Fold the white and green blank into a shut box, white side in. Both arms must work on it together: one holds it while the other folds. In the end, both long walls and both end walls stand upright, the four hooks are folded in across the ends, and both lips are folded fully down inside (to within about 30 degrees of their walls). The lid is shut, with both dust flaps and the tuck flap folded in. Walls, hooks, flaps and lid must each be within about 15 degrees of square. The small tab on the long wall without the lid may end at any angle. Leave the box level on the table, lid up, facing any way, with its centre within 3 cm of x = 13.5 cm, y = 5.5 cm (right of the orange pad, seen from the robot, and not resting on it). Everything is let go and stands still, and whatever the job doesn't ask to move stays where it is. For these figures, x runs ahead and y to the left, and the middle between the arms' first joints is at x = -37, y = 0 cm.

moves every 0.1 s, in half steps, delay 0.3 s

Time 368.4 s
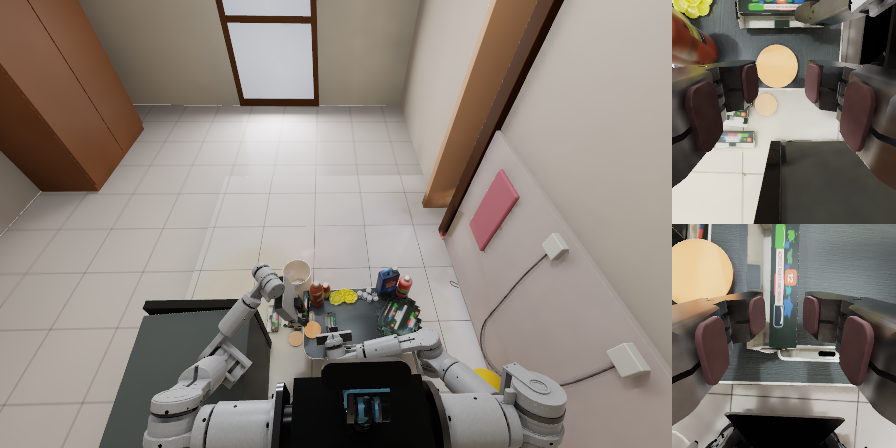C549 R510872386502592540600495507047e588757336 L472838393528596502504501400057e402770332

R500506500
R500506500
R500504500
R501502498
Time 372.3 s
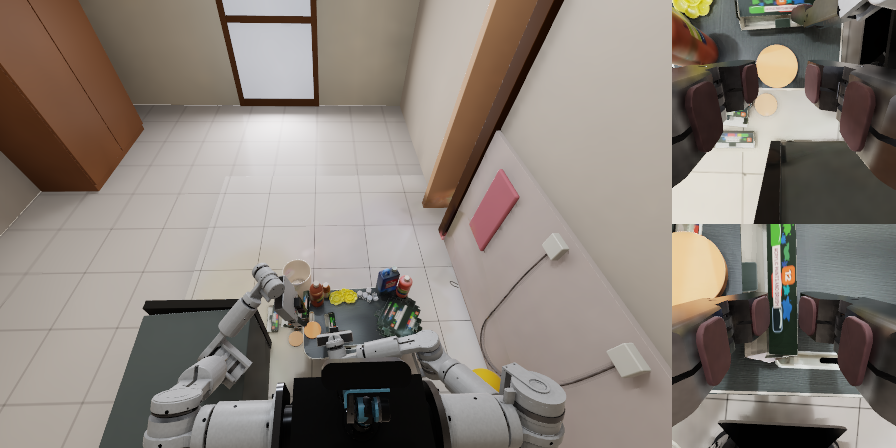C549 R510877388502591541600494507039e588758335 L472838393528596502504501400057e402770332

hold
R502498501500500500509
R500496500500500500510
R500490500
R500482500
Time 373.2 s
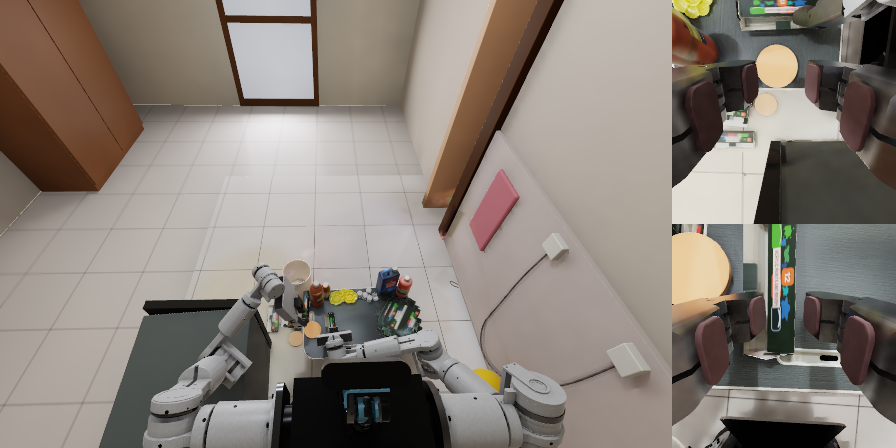C549 R510874387503591541599493508047e587757335 L472838393528596502504501400057e402770332

R494494498
R496496500
hold
hold
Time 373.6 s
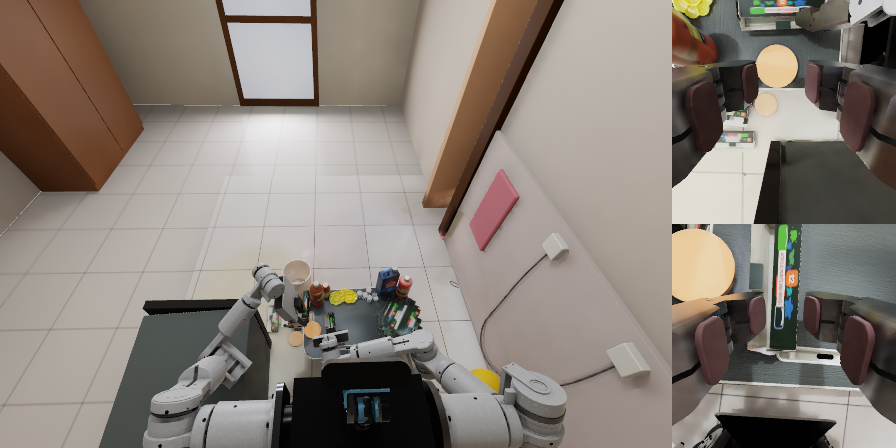C549 R508872386506591541599488512047e582755334 L472838393528596502504501400057e402770332

hold
R498500499
R496500500
R496500500
R496500500
R494500499499502502500
hold
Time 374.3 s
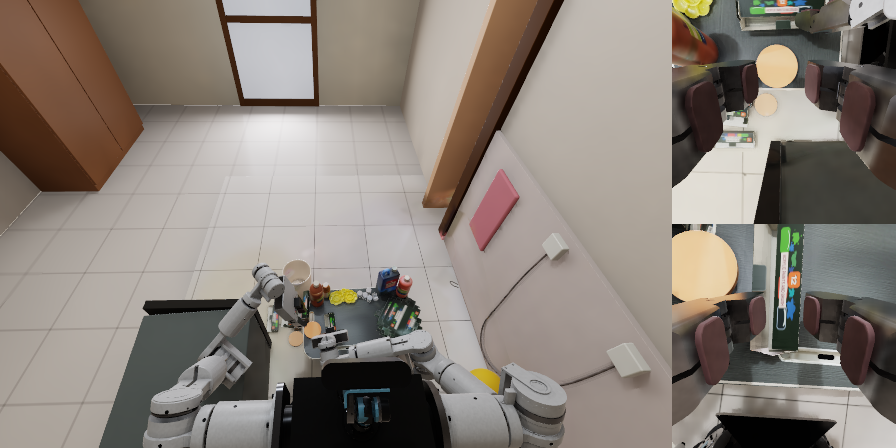C549 R508872386506591541599488512047e581755334 L472838393528596502504501400057e402770332

hold
R496500500
R494500499
R496500500
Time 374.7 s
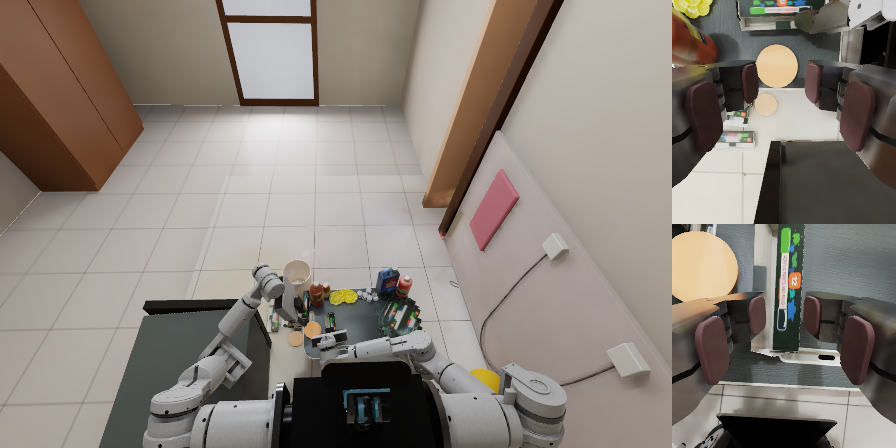C549 R507872386506591541599488511047e580755333 L472838393528596502504501400057e402770332

R496500500
hold
R498502499
R498504499
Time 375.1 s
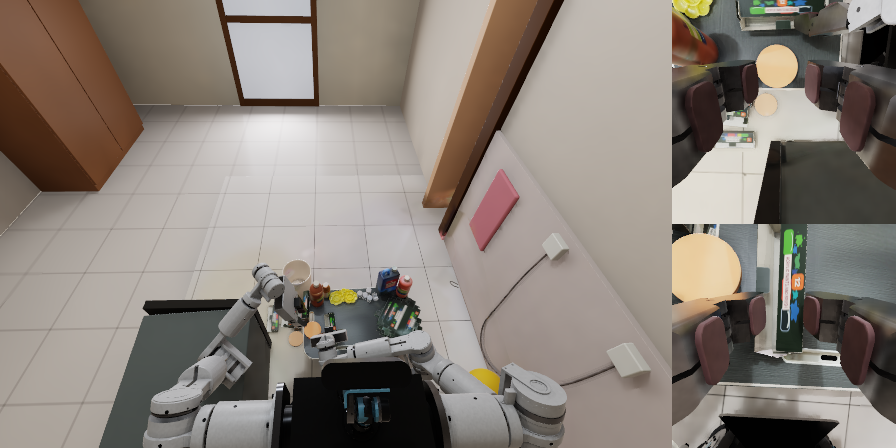C549 R506872387506591541599488511047e580755333 L472838393528596502504501400057e402770332

R499504502
R500504500
R500504500
R500504500
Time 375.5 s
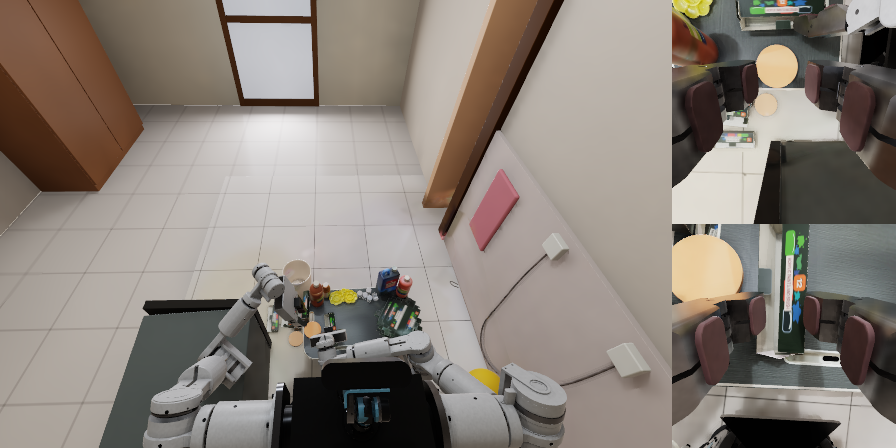C549 R506872387506591541599488511047e579755333 L472838393528596502504501400057e402770332

R500506500
R500506500
hold
R500500500
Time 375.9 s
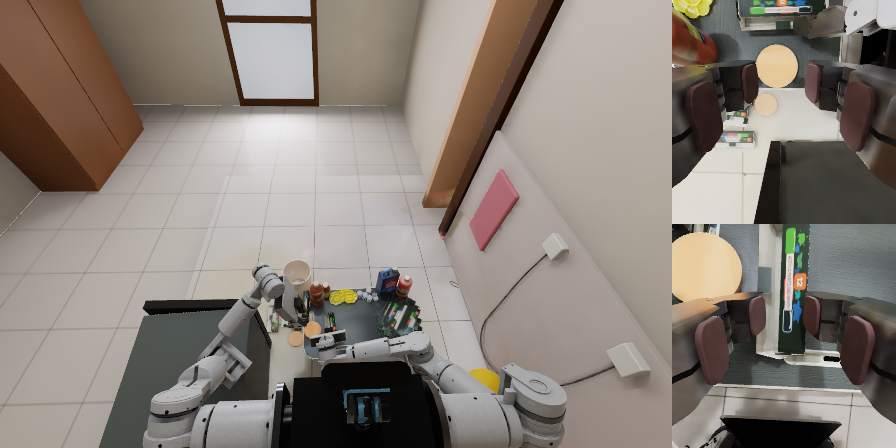C549 R506873387506591541599488511047e579755332 L472838393528596502504501400057e402770332

hold
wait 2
R500500500500500500507
R500502500500500500507
R502502501500500500505
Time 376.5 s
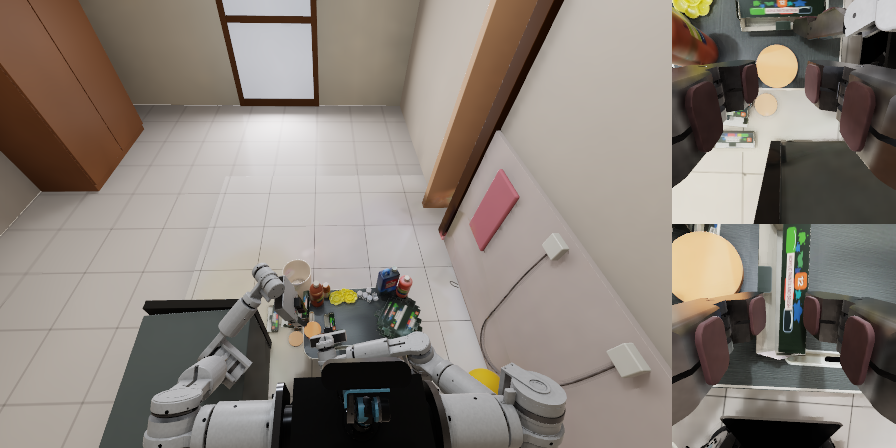C549 R506874387506591541599489511047e579755332 L472838393528596502504501400057e402770332

hold
hold
hold
hold
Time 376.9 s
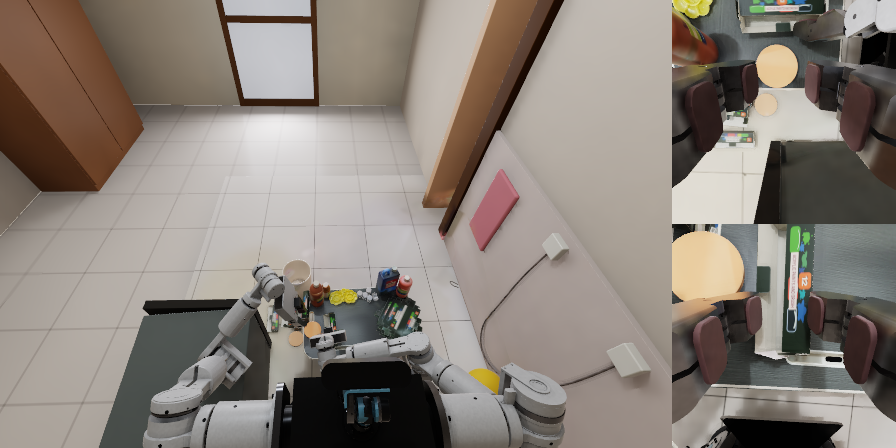C549 R505874387506591541599489511055e579755332 L472838393528596502504501400057e402770332

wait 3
R502500501500500500508
R500500500500500500508
R500500500500500500505
hold
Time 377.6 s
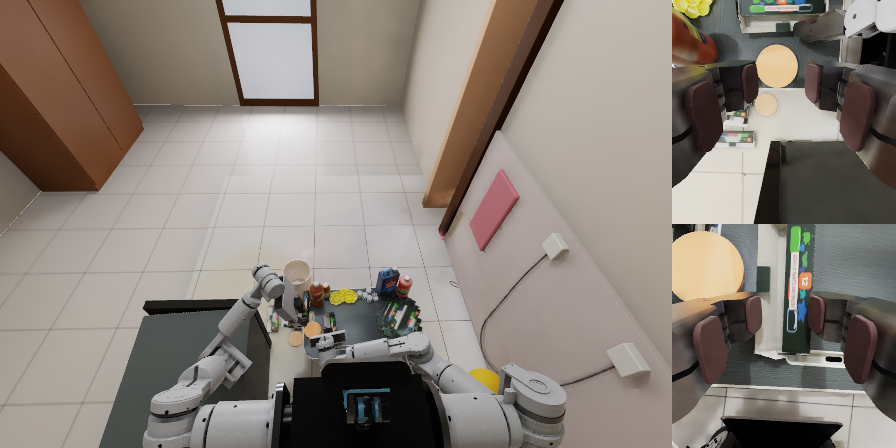C549 R505874387506591541599489511057e579755332 L472838393528596502504501400057e402770332

hold
hold
hold
hold
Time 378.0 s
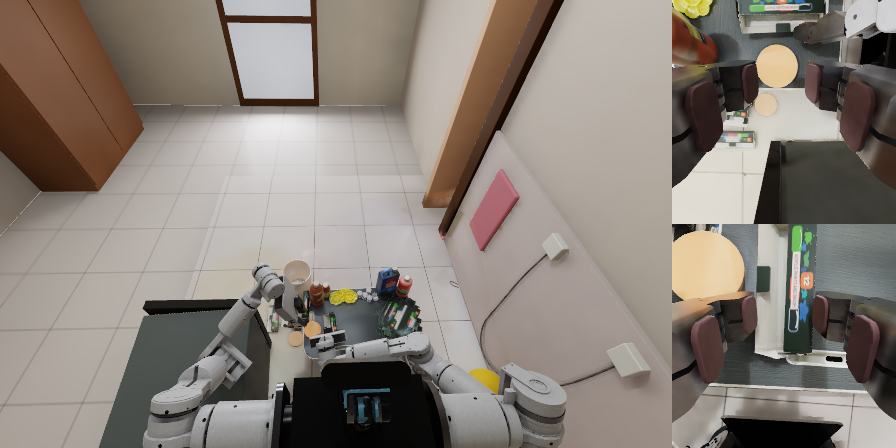C549 R505874387506591541599489511065e579755332 L472838393528596502504501400057e402770332

hold
hold
hold
R500492500
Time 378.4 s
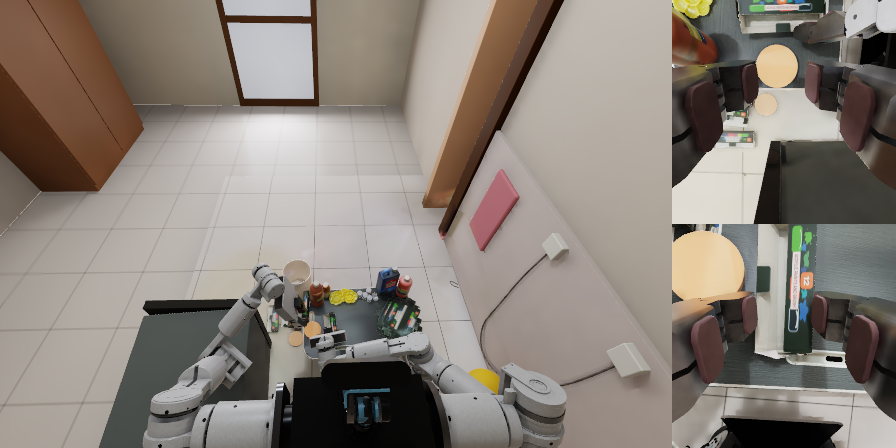C549 R505874387506591541599489511064e579755332 L472838393528596502504501400057e402770332

R502484501
R504492500500500500494
R508498501500502500494
R510500502
R510500502
R509502499
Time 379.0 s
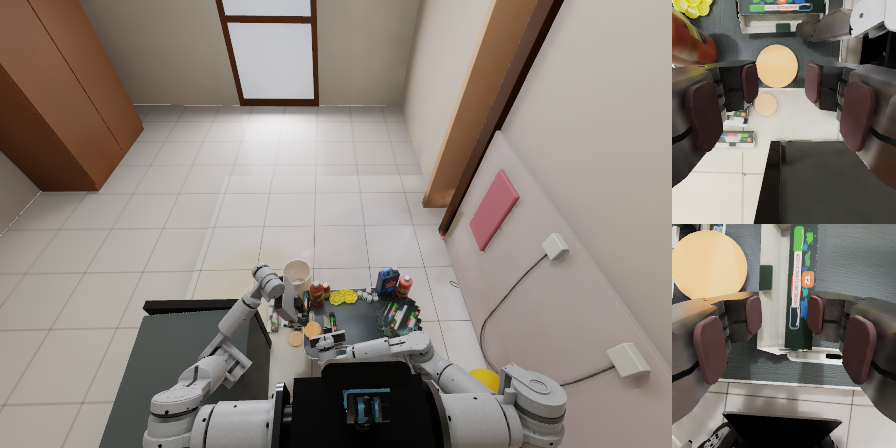C549 R505872386506591541599489511057e580755333 L472838393528596502504501400057e402770332

R506502501
R504500500
R506500501502500501493
R506500501502502501494
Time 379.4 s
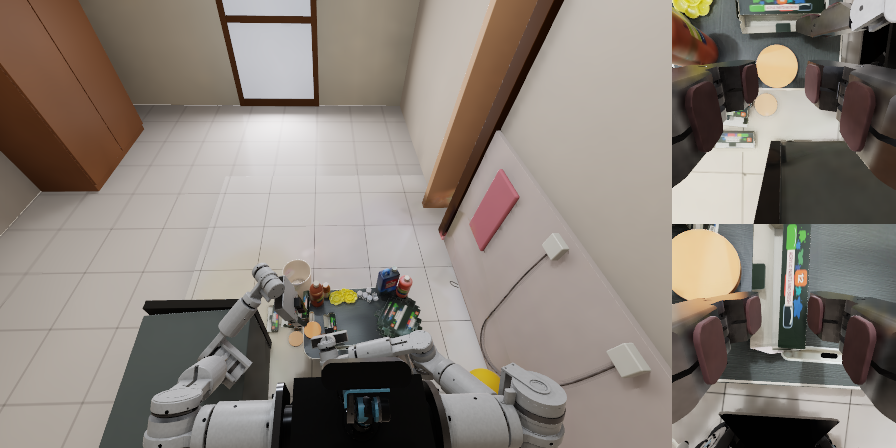C549 R507873386506591541599489511058e581755334 L472838393528596502504501400057e402770332

R506502501
R504500502
R504500500
R504500500
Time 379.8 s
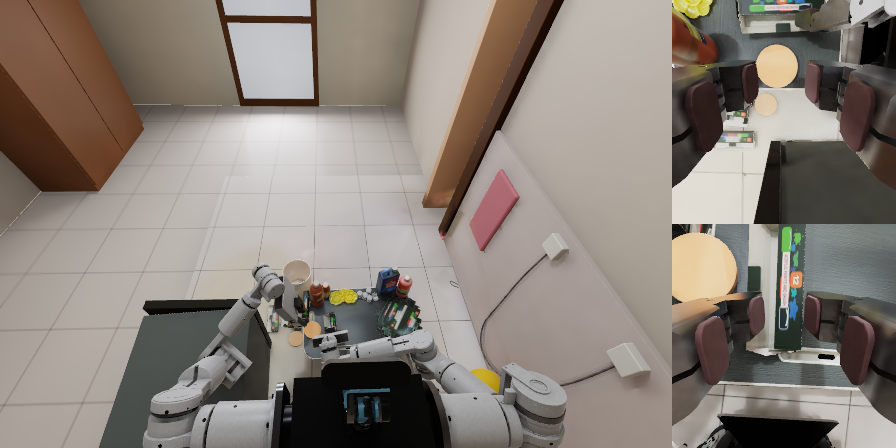C549 R508872386506591542599489510051e583756334 L472838393528596502504501400057e402770332

R504500500
R506500501
R506502501
R504502502
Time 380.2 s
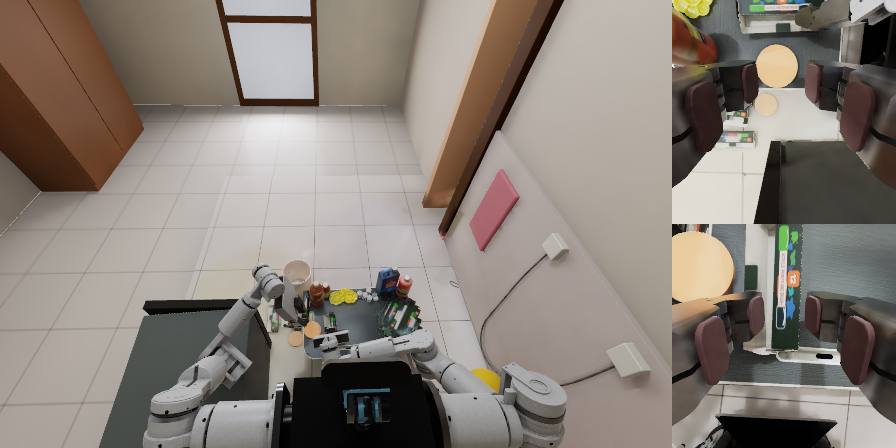C549 R509872386506591542599489510050e583756334 L472838393528596502504501400057e402770332

R504500500
R504500500
hold
hold
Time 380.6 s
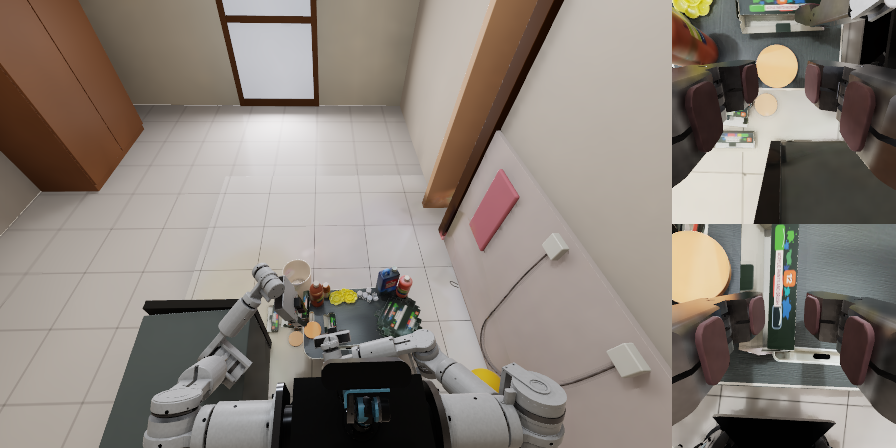C549 R510872386506591542599489510050e584756335 L472838393528596502504501400057e402770332

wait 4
R497500501
R496502500
R494502499
R496502500
R498502499
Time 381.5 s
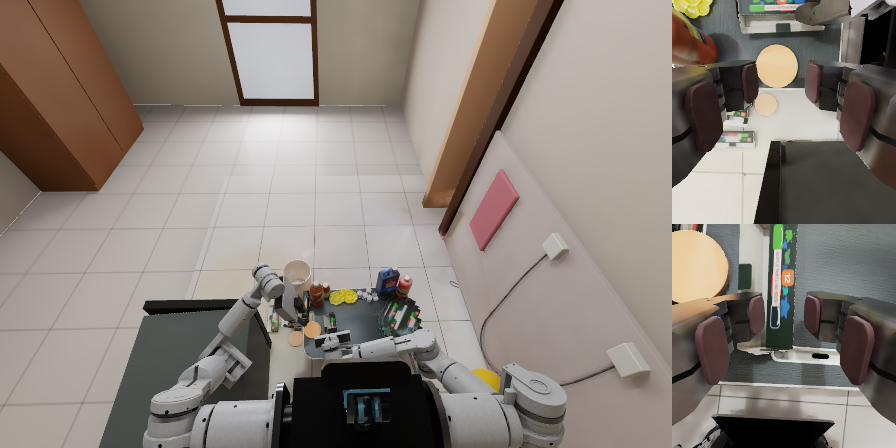C549 R511873387506591542599489510050e585756335 L472838393528596502504501400057e402770332

R498502499
R498504499
R498506499
R500504500
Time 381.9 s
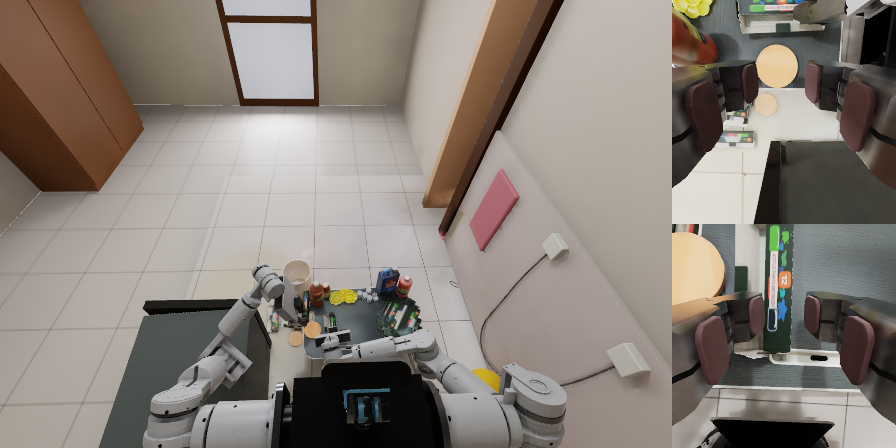C549 R511873387507591542599489509050e584756335 L472838393528596502504501400057e402770332

R500504500
R500506500
R500506500
hold
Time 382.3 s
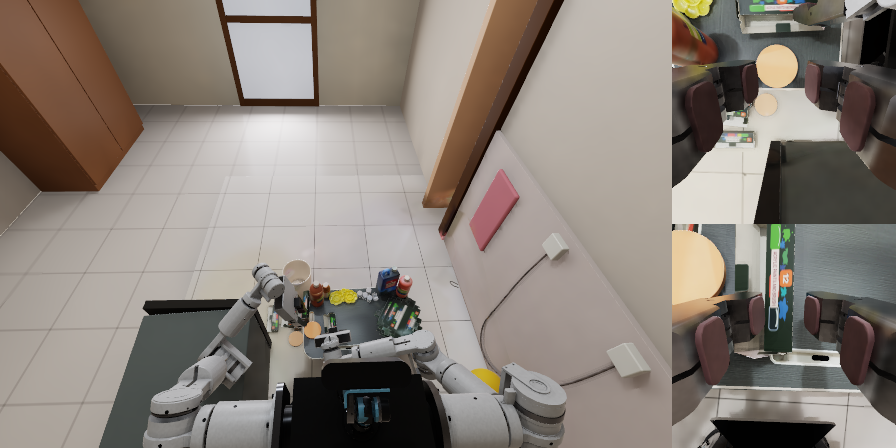C549 R511874387507591542599489509050e584756334 L472838393528596502504501400057e402770332

hold
hold
hold
hold
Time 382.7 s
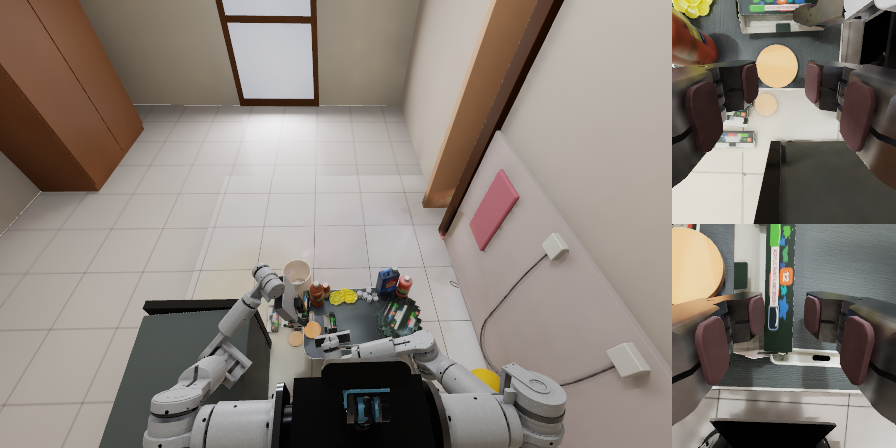C549 R511875387507591542599489509050e584757334 L472838393528596502504501400057e402770332

R497500501
R496502500
R496500500
R496500498
R494500498
R496500500
R497502501
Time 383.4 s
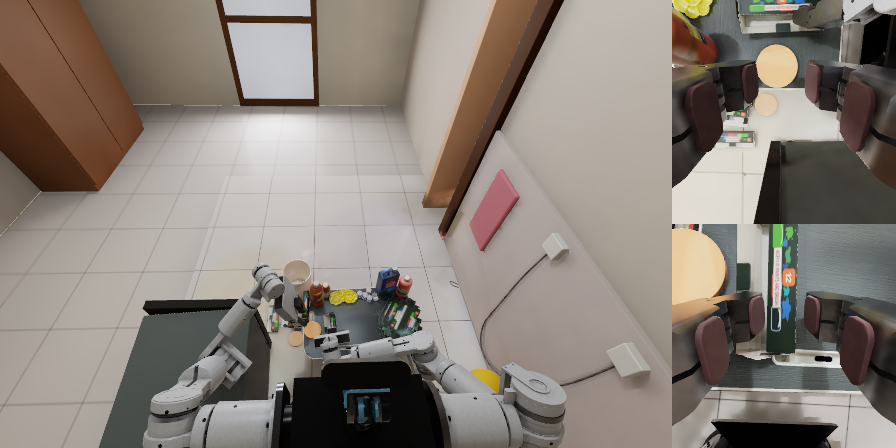C549 R510875387507591542599489509050e583757333 L472838393528596502504501400057e402770332

R498504499
R498506499
R498506499
hold
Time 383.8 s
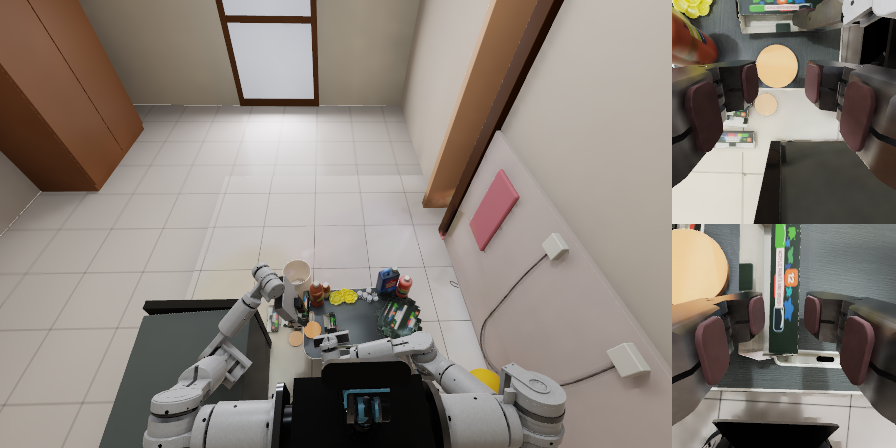C549 R510875387507591542599489509050e582757333 L472838393528596502504501400057e402770332

hold
hold
hold
hold
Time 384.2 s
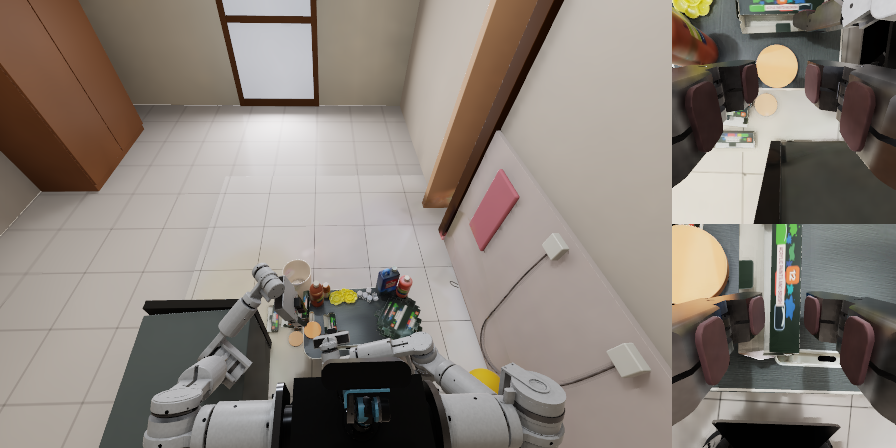C549 R509876387507591542599489509050e582757333 L472838393528596502504501400057e402770332

R500502500
R500504500
R502504501
R500506500
R500506500
R500504500
R500504500
R500506500
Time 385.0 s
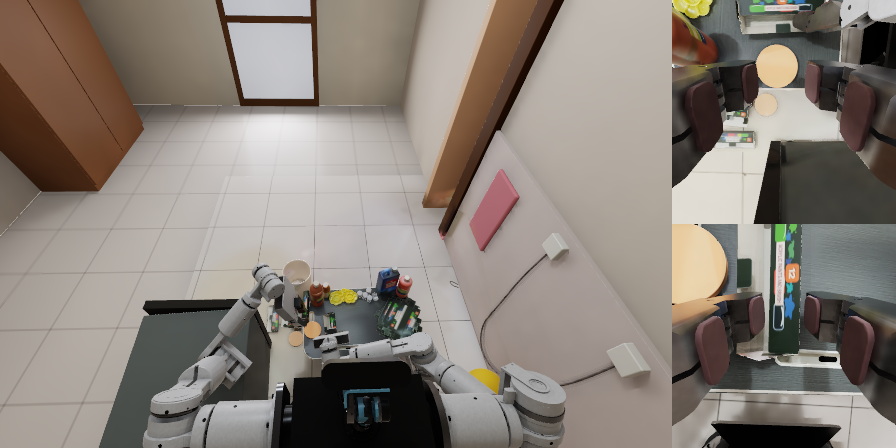C549 R509877387507591542599489509050e582757332 L472838393528596502504501400057e402770332

R500506500
R500504500
hold
hold
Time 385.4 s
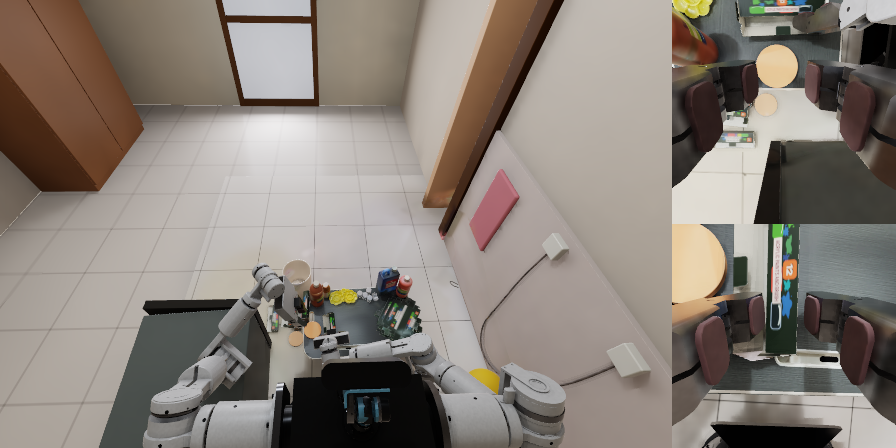C549 R509878387507591542599489509050e582757332 L472838393528596502504501400057e402770332

hold
hold
R500502500499500502496
hold
R502502501
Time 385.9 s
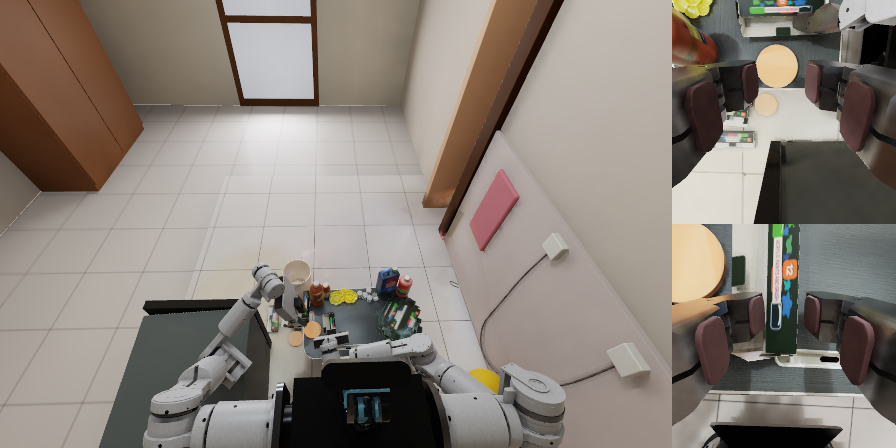C549 R510878387507591542599489509050e581757332 L472838393528596502504501400057e402770332

R500504500
hold
hold
hold
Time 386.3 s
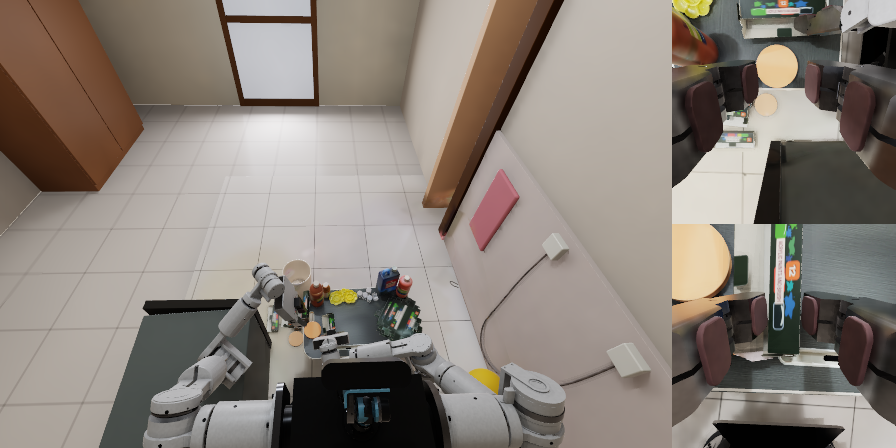C549 R508878386506591541599489510045e582758332 L472838393528596502504501400057e402770332

hold
R500500500500500500496
hold
R500500500500500500509
hold
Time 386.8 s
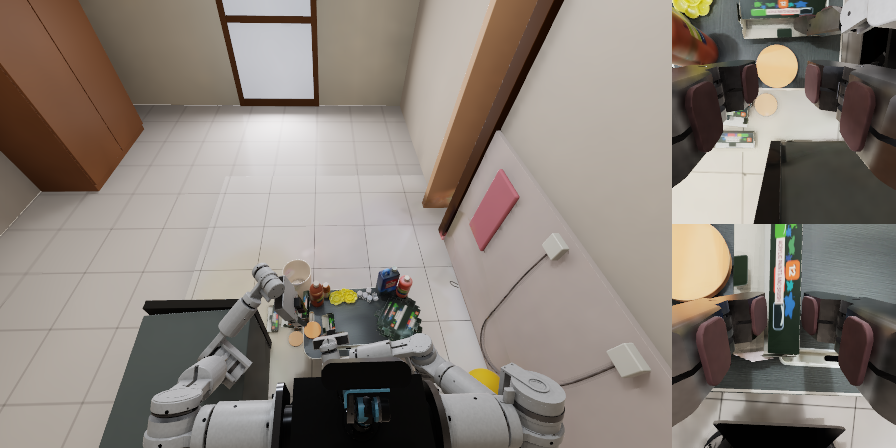C549 R508879386506591541599490510039e582758332 L472838393528596502504501400057e402770332

hold
hold
hold
hold
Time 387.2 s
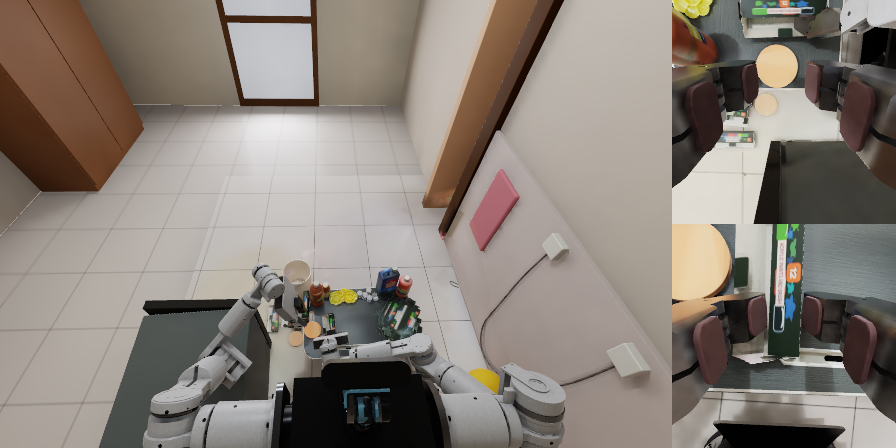C549 R508879386506591541599490510040e582758332 L472838393528596502504501400057e402770332

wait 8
R500500500500500504500
R500500500499500508500
R506502501499502508500
R504500502500502511500
R502500501500500511500
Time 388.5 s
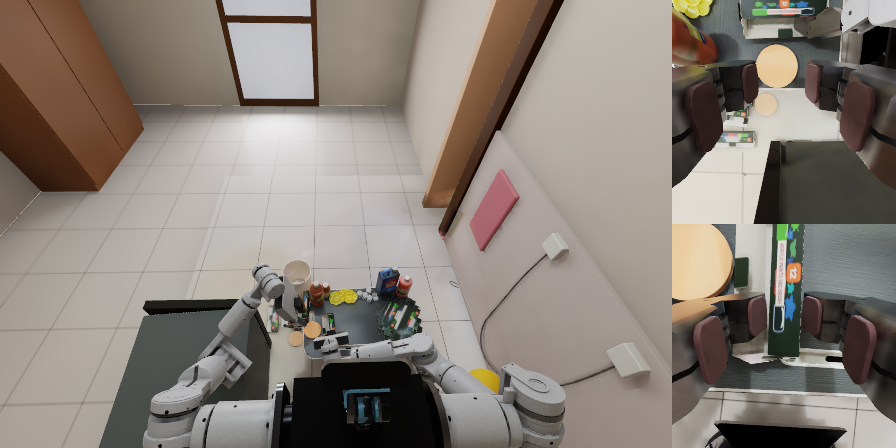C549 R508879386503591541599492510039e585758333 L472838393528596502504501400057e402770332

R500498500499500508500
R500498500498500510500
R500498500500500511500
hold
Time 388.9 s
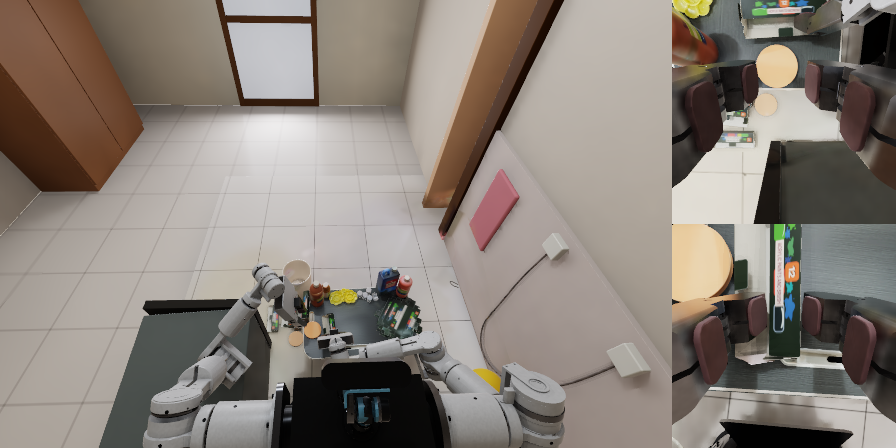C549 R509879386498591541600498510039e592760335 L472838393528596502504501400057e402770332

hold
hold
hold
R500498500499496502500
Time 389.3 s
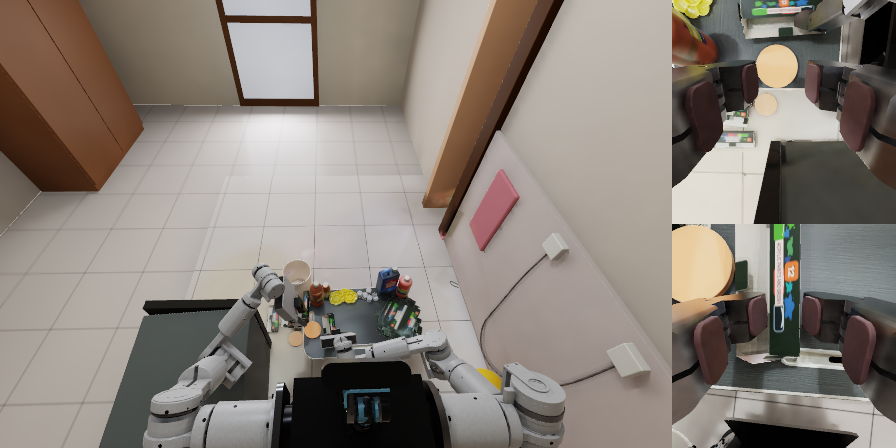C549 R509879386494591541599502510039e597761336 L472838393528596502504501400057e402770332

R502500501500490500500
R506502501500486500500
R504500502500484500500
R507498503500488500500
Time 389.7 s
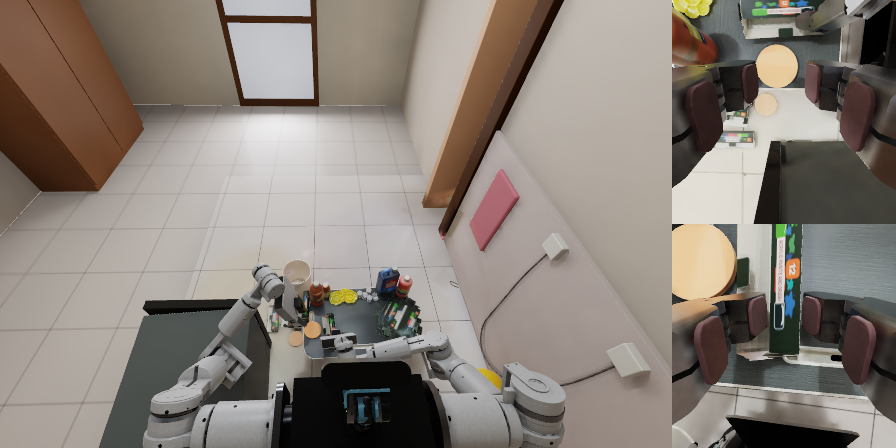C549 R509879386492591540599503512039e599761337 L472838393528596502504501400057e402770332

R506498502500488500500
R506500502500484500500
R504500502500484500500
R506500502500490500500
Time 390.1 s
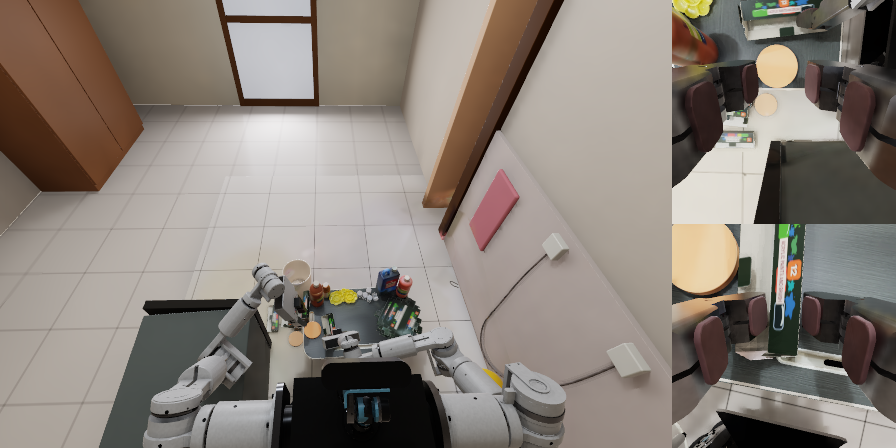C549 R509879386488591539597503522039e603761339 L472838393528596502504501400057e402770332

R504498502500490500500
R504498502500486500500
R505500504500484500500e530504502
R507500503500486500500e530506500
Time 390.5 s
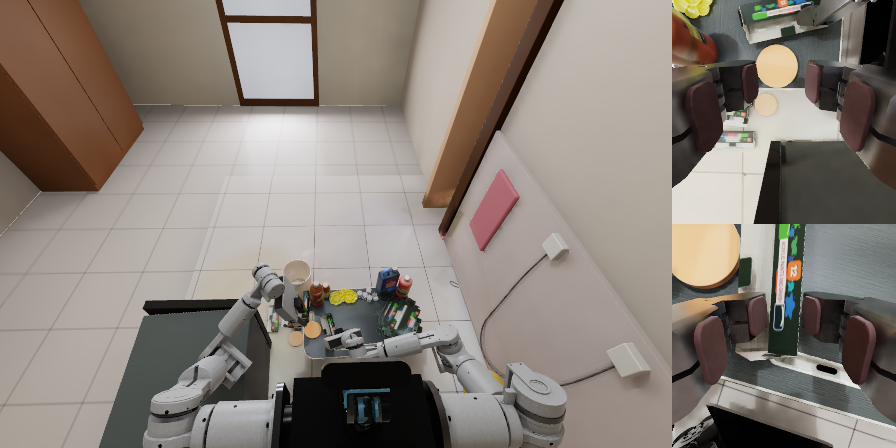C549 R510879386485591538595503531039e608760341 L472838393528596502504501400057e402770332

R504500500499488502500
R502498501499492502500
hold
hold
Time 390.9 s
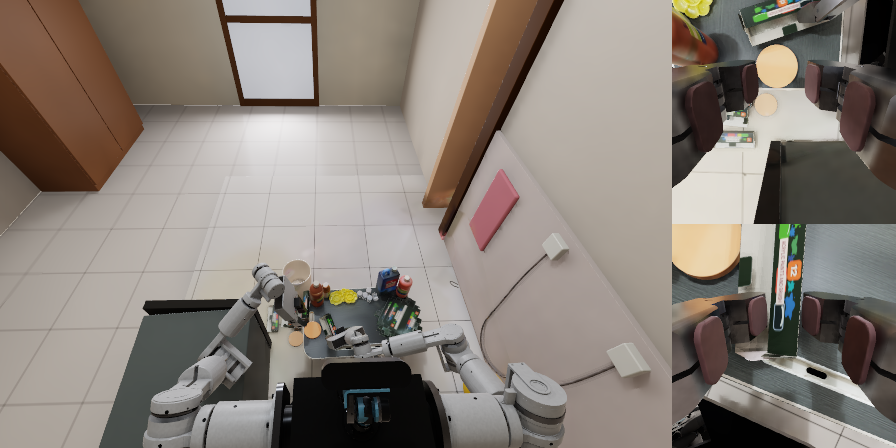C549 R511879386481591535591503541039e612760341 L472838393528596502504501400057e402770332

hold
R498500499500500500512
R498500499500500500512
hold
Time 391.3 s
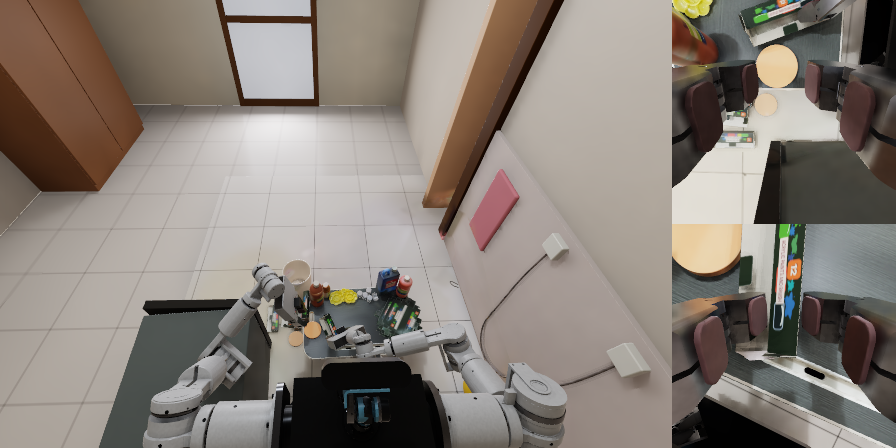C549 R511879387480591535591503542039e614760342 L472838393528596502504501400057e402770332

hold
hold
hold
hold
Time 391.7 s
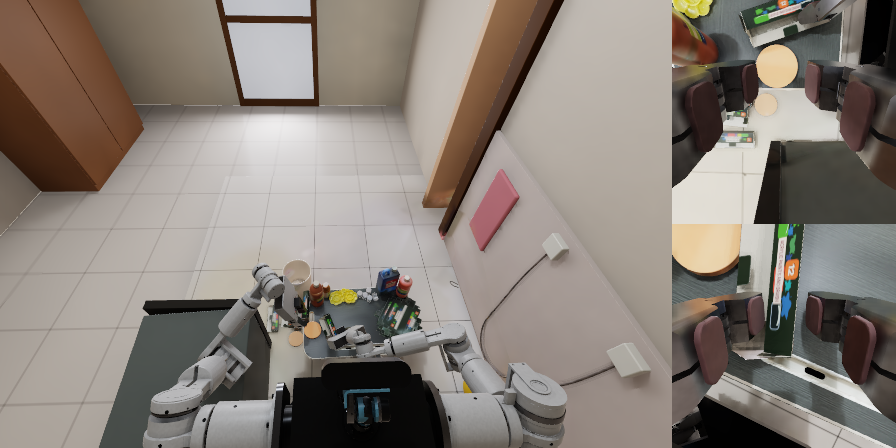C549 R511879387480591535591504542048e614760342 L472838393528596502504501400057e402770332

hold
hold
hold
hold
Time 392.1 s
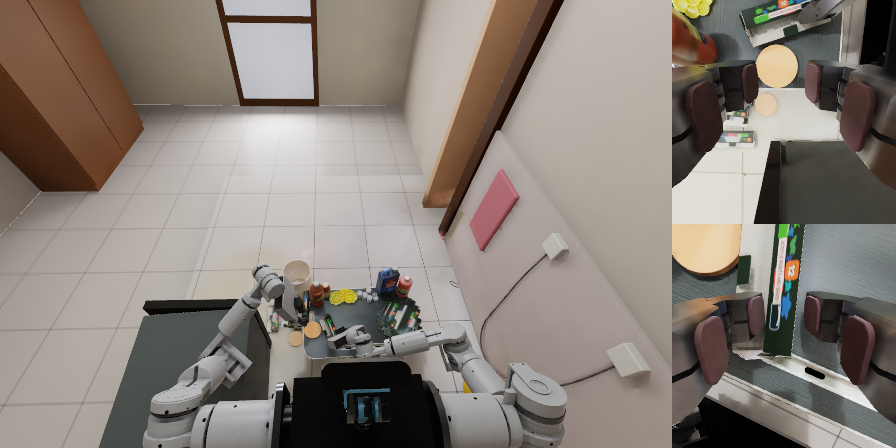C549 R511879387480591535591504542050e614760342 L472838393528596502504501400057e402770332

R502496501504504495500
R500494500508508491500
R491494496511504485500
R488494493515500480500
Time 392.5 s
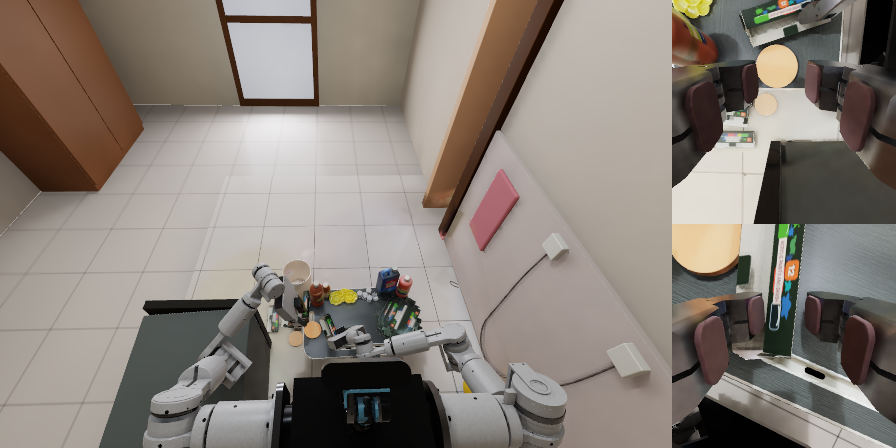C549 R513879388482591537592501540049e611760341 L472838393528596502504501400057e402770332

R489492495518500479500
R490492493516498477500
R484492491516496478500
R487494495516498478500e416508442
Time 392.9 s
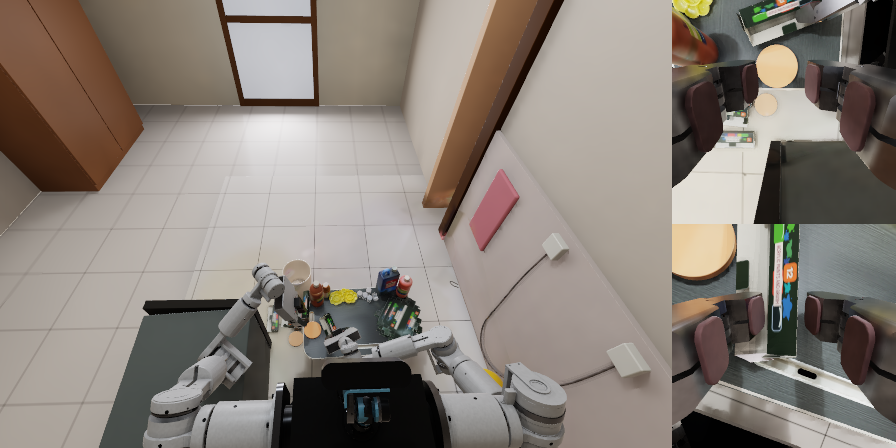C549 R512878388496588547592485537049e597760337 L472838393528596502504501400057e402770332

R492496494512498481500e431512442
R493498495510498487500
R497500497505498493500
R496502494e498512484
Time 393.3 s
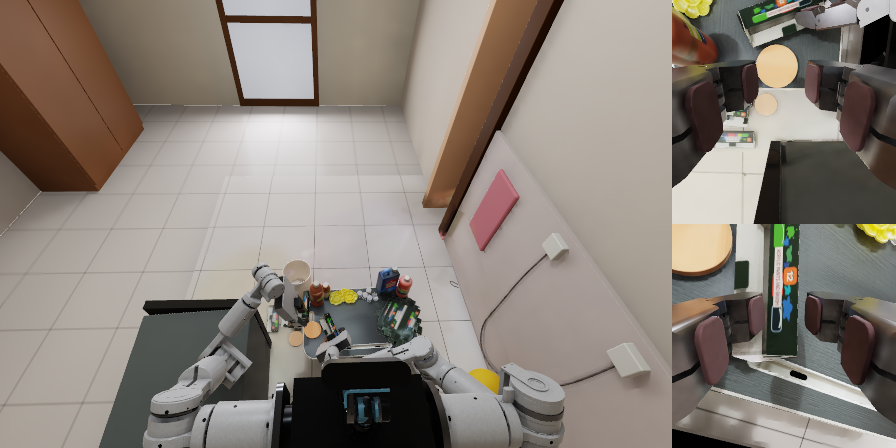C549 R510876387509582556587466536049e582761328 L472838393528596502504501400057e402770332

hold
hold
hold
hold
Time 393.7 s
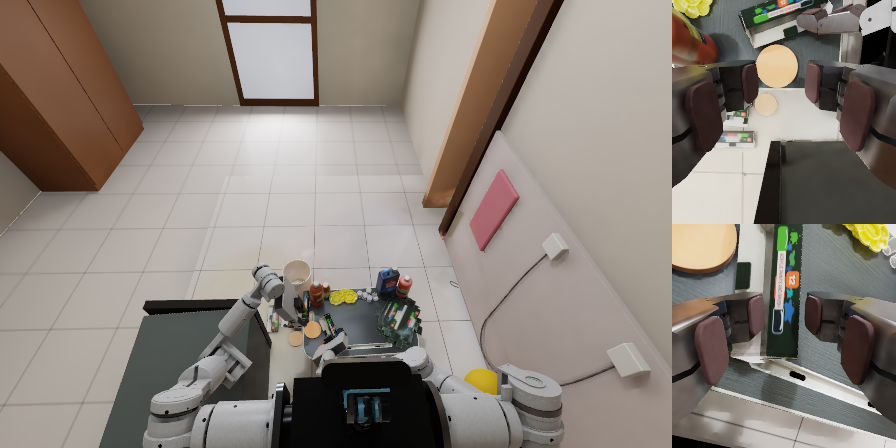C549 R510876387510580559586463536049e578764322 L472838393528596502504501400057e402770332

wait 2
R502500501
R504500502
R504500502
R506500502
R506500502
R504500502
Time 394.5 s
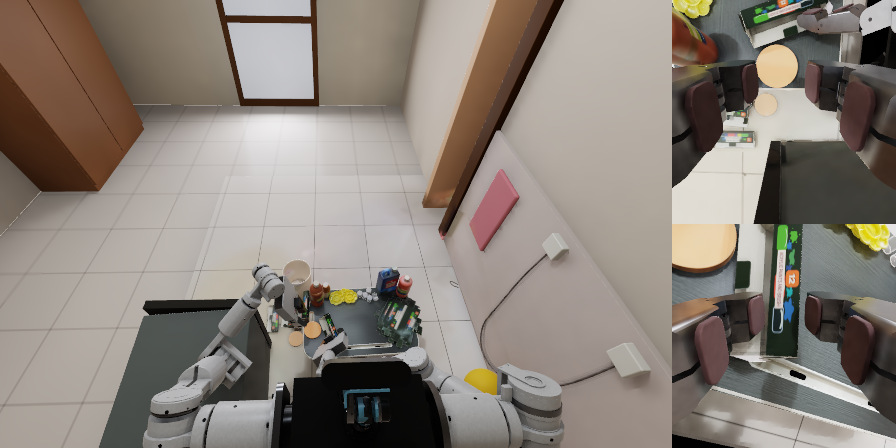C549 R510876387510581558586463536049e578764322 L472838393528596502504501400057e402770332

R504500502
R504500502
R506500502
R504500502
